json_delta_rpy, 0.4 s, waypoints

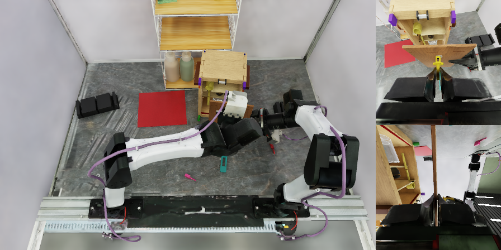R 276 -163 176, 14 86 -48, -99 17 1, 6. L 242 -105 231, 89 -15 -43, -17 -98 -1, 8. Camera -189 12 955, 50 2 -87, 0 -100 -3

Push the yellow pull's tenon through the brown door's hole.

{"right": {"position": {"x": -1.2, "y": 1.0, "z": 0.7}, "rotation": {"roll": -0.1, "pitch": -0.2, "yaw": -0.1}, "grip": 0.00}, "left": {"position": {"x": -8.0, "y": -0.6, "z": -2.8}, "rotation": {"roll": -0.7, "pitch": 0.1, "yaw": 0.0}, "grip": 0.00}}
